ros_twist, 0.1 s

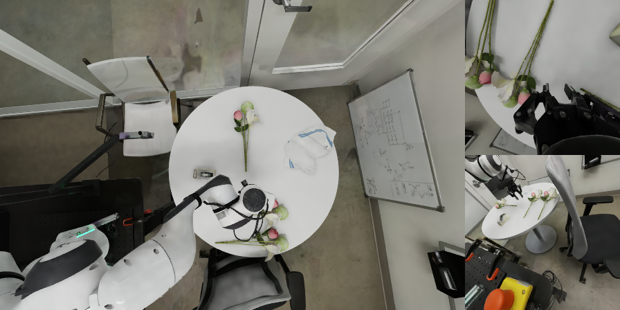R 694 162 82, 5 -9 -100, -39 92 -10, 45. Camera 622 292 961, 0 7 -100, 100 -8 0

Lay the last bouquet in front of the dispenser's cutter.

twist: {linear: {x: -0.005, y: 0.095, z: 0.002}, angular: {x: -0.05, y: -0.05, z: 0.35}}
gripper: {position: 0.045}
